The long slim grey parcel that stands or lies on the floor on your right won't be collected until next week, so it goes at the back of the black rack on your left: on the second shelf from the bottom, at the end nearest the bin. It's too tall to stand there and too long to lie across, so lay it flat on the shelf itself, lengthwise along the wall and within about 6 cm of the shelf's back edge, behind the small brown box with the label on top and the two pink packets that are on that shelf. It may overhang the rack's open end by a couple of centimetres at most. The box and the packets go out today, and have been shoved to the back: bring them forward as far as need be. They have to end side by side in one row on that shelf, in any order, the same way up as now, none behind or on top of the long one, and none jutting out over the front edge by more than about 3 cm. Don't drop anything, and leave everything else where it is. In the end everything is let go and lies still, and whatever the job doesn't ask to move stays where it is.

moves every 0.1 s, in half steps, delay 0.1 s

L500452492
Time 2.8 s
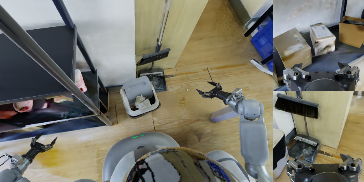C570 R605722344455559567583501555097e630687205 L360756265524559577595502469097e422695168

L501406484
L499378484e485444438
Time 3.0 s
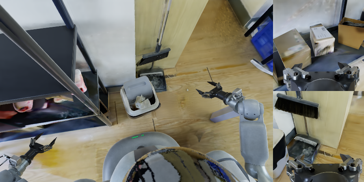C570 R605722344455559567583501555097e630687205 L361751264524559577595500470097e421693166

L501378486e478432435
L501384482
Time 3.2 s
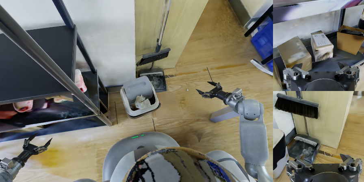C570 R605722344455559567583501555097e630687205 L360738262524558577595501470097e420688160

L503384482
L503380484e482436454
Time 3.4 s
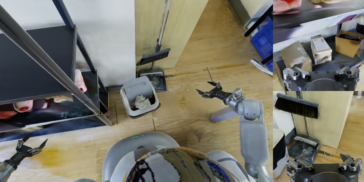C570 R605722344455559567583501555097e630687205 L360727260524559577595501470097e419682155

L501382486e478426453
L498388500500496502500
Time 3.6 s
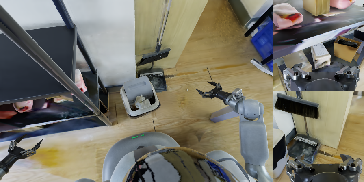C570 R605722344455559567583501555097e630687205 L360714258524558577595501470097e417677151

L495386515502490500500
L491392545506484501500e484462487
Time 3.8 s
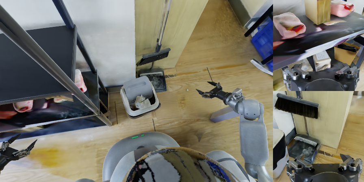C570 R605722344455559567583501555097e630687205 L360703259522559578596500473097e416672148

L485402566508478502500e481464492
L487422579506474499500
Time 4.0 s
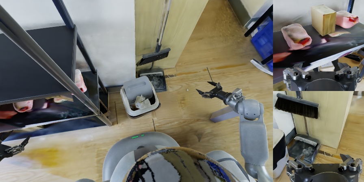C570 R605722344455559567583501555097e630687205 L358692264516556581598501480097e414669147

L485428591508470500500
L487430597508470500500
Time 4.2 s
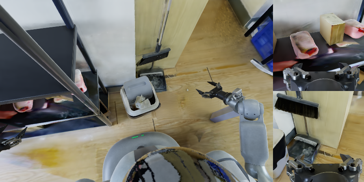C570 R605722344455559567583501555097e630687205 L355685272507554584600501492097e412668149

L489430600508470500500e453412491
L498468555502486500500
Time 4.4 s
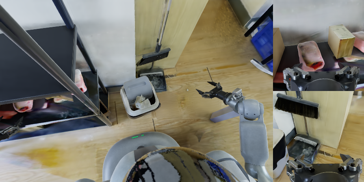C570 R605722344455559567583501555097e630687205 L353677283496550586600500504097e409666150

L508498514
hold
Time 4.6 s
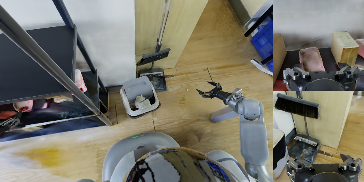C570 R605722344455559567583501555097e630687205 L353674287494550586600500507097e406659149

hold
hold
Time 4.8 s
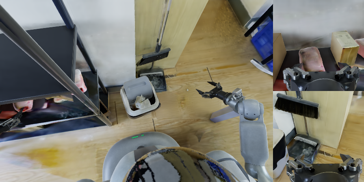C570 R605722344455559567583501555097e630687205 L353674287494551586600500507097e406659149

L487508524500490500460
L477516546498482500460
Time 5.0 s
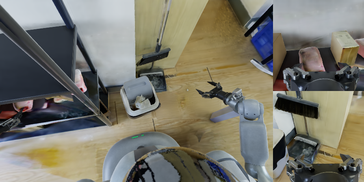C570 R605722344455559567583501555097e630687205 L352675288492550586600500509092e405659149

L484520562496484499460e460468527
L482522560496484501477
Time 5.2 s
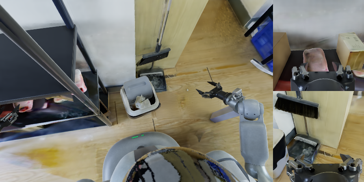C570 R605722344455559567583501555097e630687205 L349676294485551585598500518056e401657153

L479524559496484499489
L480522559496486499500e457468543
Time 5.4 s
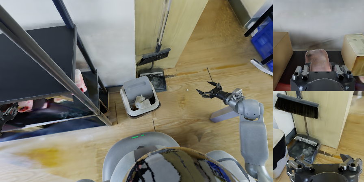C570 R605722344455559567583501555097e630687205 L347678299480552583597500523047e398655155

L477520559496488499500e453454544
L477524559494490499500
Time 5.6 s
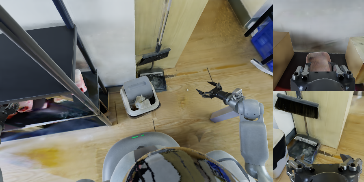C570 R605722344455559567583501555097e630687205 L344680307476553581596500529045e393651161

L475524558494492499500
L476518561494494499500
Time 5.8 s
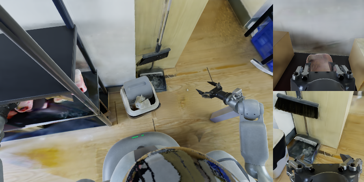C570 R605722344455559567583501555097e630687205 L342683313474555580595500531045e388647167

L475518558492496498500e459440565
L474518560492500498500e463434568
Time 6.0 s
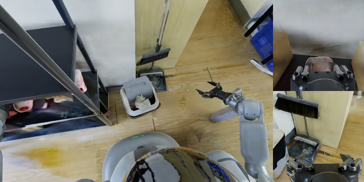C570 R605722344455559567583501555097e630687205 L341684318473556578595500533045e385644172

L473520558492500498500
L471520556492498498500
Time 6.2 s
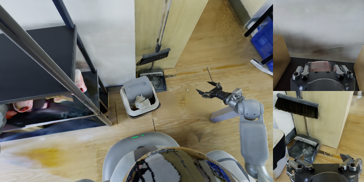C570 R605722344455559567583501555097e630687205 L338686326474559577595500532045e381636181

L474524550492498498500
L477528545492498498500
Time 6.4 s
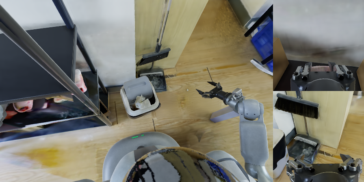C570 R605722344455559567583501555097e630687205 L336688331474561575595500532045e378632188

L482534531490500498500
L485534524490500498500
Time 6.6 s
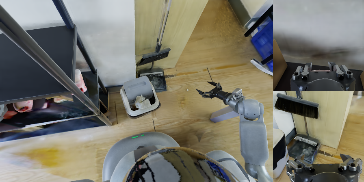C570 R605722344455559567583501555097e630687205 L335690334475563574595500532045e377629192

L486534520493498497500
L488536520493500497500
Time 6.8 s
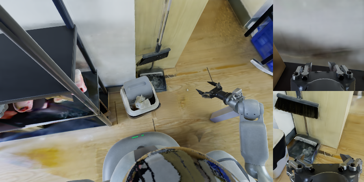C570 R605722344455559567583501555097e630687205 L334693337475565572595500533045e377627197

L491522513
L493508503
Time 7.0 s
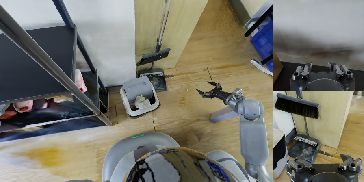C570 R605722344455559567583501555097e630687205 L333696339476567570595500532045e376625201

L507502473
L519502445
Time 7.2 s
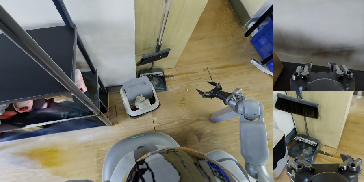C570 R605722344455559567583501555097e630687205 L332697338476567570595500532045e376625200

L523502431
L531500435
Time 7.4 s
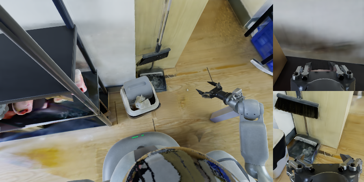C570 R605722344455559567583501555097e630687205 L334697329475567570594500533045e377629192

L530498437
L531500435
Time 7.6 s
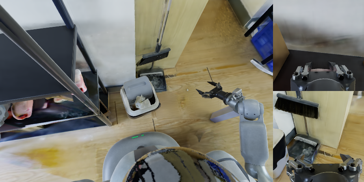C570 R605722344455559567583501555097e630687205 L336697324475567570594500533045e379632186

L526500450
L521502467
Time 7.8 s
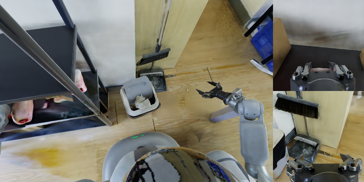C570 R605722344455559567583501555097e630687205 L338697318476567570594500533045e381636179

L511502484
L505502493
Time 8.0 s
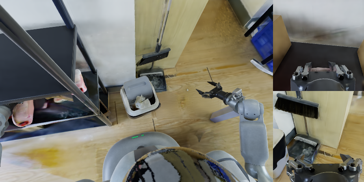C570 R605722344455559567583501555097e630687205 L339697315476567570595500533045e382638176

L508456491506500503500
L511410486513500505500
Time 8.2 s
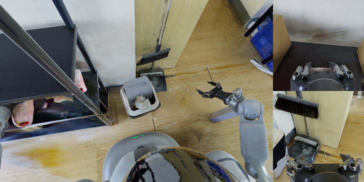C570 R605722344455559567583501555097e630687205 L340696315476567570595500533045e383639175

L526410472517504505500
L545440458515508505500e538508430
